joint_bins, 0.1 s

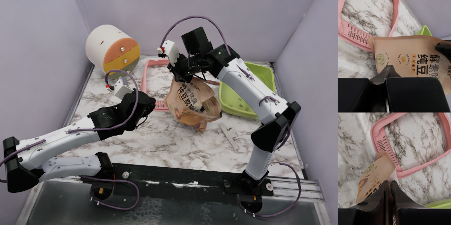R joints 44 105 116 -55 -9 -29, 330 29 284, 39 61 -69, 92 -31 24, 8. L joints -55 52 46 -25 -43 -75, 245 121 237, 92 -11 -37, 22 -64 74, 0. Camera -184 27 827, 54 3 -84, 7 -100 1

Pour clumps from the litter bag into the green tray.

136 130 127 127 127 124 0 151 123 135 116 146 151 0
